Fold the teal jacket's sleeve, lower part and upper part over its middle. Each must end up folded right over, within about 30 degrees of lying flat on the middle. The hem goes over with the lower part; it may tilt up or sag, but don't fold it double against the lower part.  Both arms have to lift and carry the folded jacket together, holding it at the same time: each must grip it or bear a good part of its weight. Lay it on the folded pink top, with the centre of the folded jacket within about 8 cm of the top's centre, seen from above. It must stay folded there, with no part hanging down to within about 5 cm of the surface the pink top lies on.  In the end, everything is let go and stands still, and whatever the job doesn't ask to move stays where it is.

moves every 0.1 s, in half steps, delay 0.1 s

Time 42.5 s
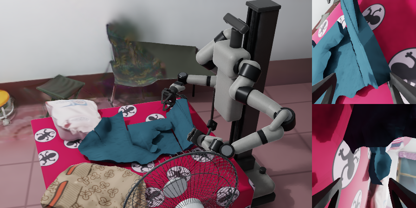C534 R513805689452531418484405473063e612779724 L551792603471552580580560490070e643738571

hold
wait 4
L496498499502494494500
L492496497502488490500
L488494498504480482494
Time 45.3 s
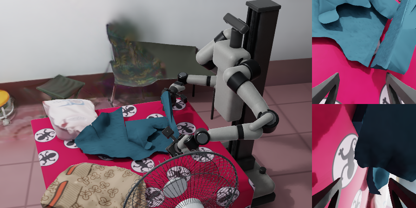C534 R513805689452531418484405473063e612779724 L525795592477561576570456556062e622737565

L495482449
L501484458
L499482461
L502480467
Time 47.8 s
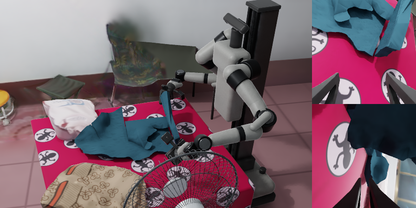C534 R508801695453531417484405474005e608778730 L526788579479554581573454550062e619735564

R446468536502502501500 L509500529516510514500e506504502
R440468529 L507500532516510514500e504504501
R440466525502504501500 L511502529515510512500
R433468514504510499500 L511500529517512512500
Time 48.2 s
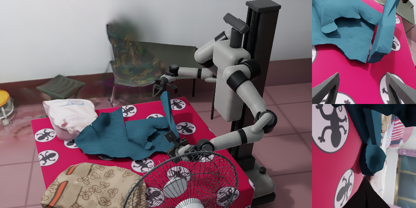C534 R498795702452531418483405474000e599776738 L527787583480544587582459540062e620737565

R431470502506514496500 L509502533519512513500
R435472498503514497500 L507500532517512512500
R437472486503512497500 L509500533517512512500e494506504
R432474482503514497500 L509502533516512514500e493504502
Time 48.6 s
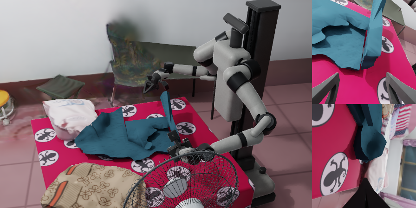C534 R484790704445535425477407473000e592775741 L529788589484534593589463528062e620741567

R435470479505514498500 L509500529517510512500
R433470480505514498500 L499498532510506508500
R433474480503516497500 L494502540506502502500
R435476480503516499500 L492504540e497492497
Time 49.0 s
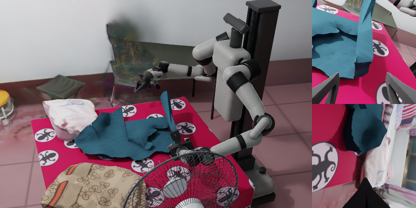C534 R471786700439540432471408472000e584776739 L531788594488526596592467520062e619743568

R436476477503514499500 L495510543e495490496
R432478471503514497500 L494506540
R434478470503516497500 L490500533
R437484468503516497500 L492500529
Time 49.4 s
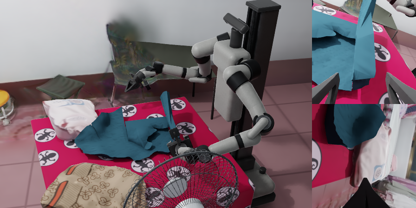C534 R458782695433543440466410473000e576776735 L530790602488525596592467520062e619743568

R439490463503516497500e456498473 L495504526
R440490461501516496500 L496504524
R443494458503516497500 L498504518502500501478
R445500452503516497500 L498502510502500501478e495490496
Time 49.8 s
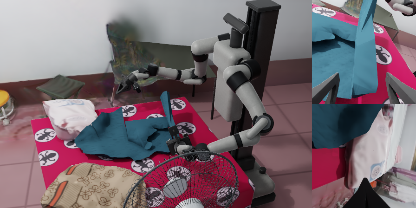C534 R446781688428547449461412474000e567776730 L529791605488525596592467520056e619743568

R450500450501514496500 L499500508500500500490e494486493
R452498457501514496500 L497498501500498500461
R457498461501514496500 L494496498500498500461
R465500462501512498500 L496496501502498501475
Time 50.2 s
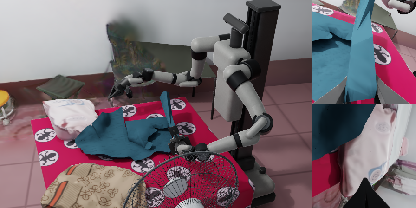C534 R437783679425551458455414476000e559776722 L530792607489525596592467519024e618742568

R470500470501510498500 L496494501500498500479
R477498477501506498500 L497496501500498500481
R480496480500506500500 L497496501500500500481
R485496484 L499498502500500500481
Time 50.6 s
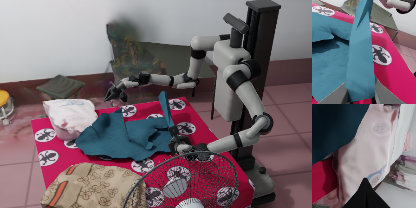C534 R431784674423553463453415478000e555774717 L530792607488525596592467520020e618742568

R489500483498504499500
R488498487
R487496483500504500500 Le493488495
R488496485 Le493488495
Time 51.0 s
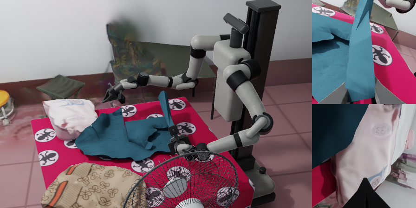C534 R429785672423554466451416478000e553774714 L529791607488525596592467520020e618741567

R488494485
R492496493
R496494494
R498494493
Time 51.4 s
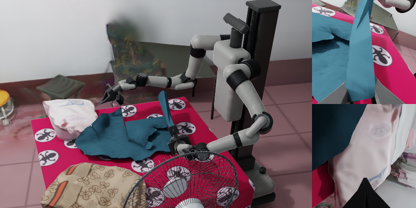C534 R428785670423554467451416478000e551773713 L529791607488525596592467520020e618740567

R498494495
R498494495
R499496496
hold
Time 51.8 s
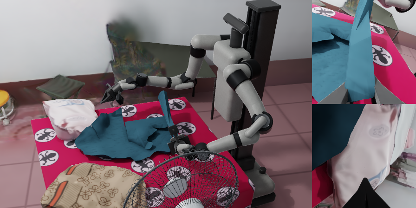C534 R428784670422553466451415479000e551773713 L529791607488525596592467520020e618740567

hold
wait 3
L503502499502500494490
L504502499504500489490
L510502502505500481490
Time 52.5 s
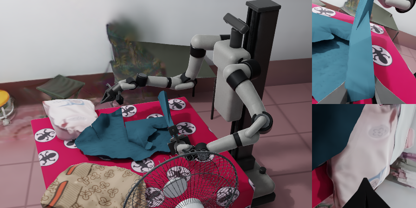C534 R428784670422553466451415479000e551773713 L529791606488525596592466520020e617740567

L513502505507502475490
L519504505506500472490
L521504508506500472490
L521506508506498472490
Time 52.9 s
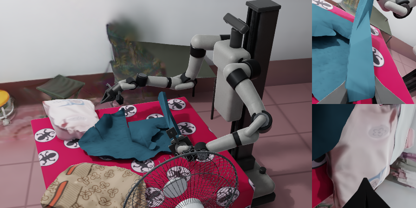C534 R428784670422553466451415479000e551773713 L532792606491523597584450519020e617738566

L518504509508498473490
L521506508508498473490
L521506508508498473490
L523508506508498473490
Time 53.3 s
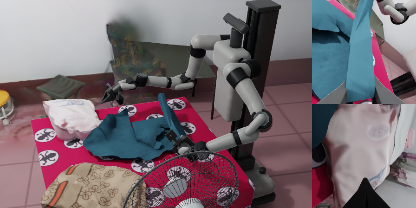C534 R428784670422553466451415479000e551773713 L535793607492520598573434519020e616736566

L523508506508498473490
L523508506508498473490
L521508506508498477490
L518506504506500483490
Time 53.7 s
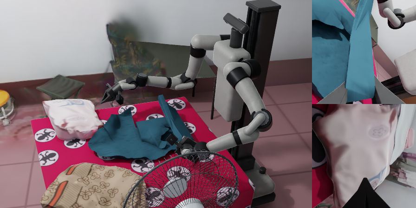C534 R428784670422553466451415479000e551773713 L538795608493516598559422517020e616735565

L513508505508500479490e487496500
L509510505510500474490e482502502
L499508504508500479490
L494504504505500485490
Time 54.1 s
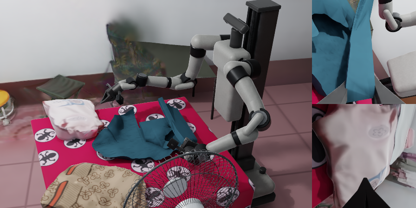C534 R428784670422553466451415479000e551773713 L541797608494513599546412514021e614735566

L496502505503502492490
L499502504
L500500506
L502500507
